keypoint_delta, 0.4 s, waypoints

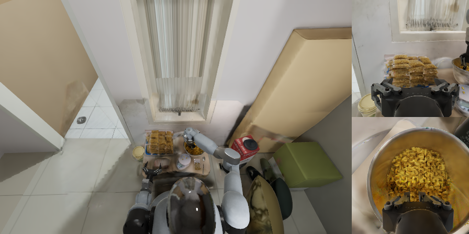R 125 1259 660, 9 99 8, 66 0 -75, 20. L -189 1128 477, 11 29 95, 99 2 -12, 102. Camera 1312, -1 77 64, 100 2 0

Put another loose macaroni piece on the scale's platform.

R500503500503500495497500502
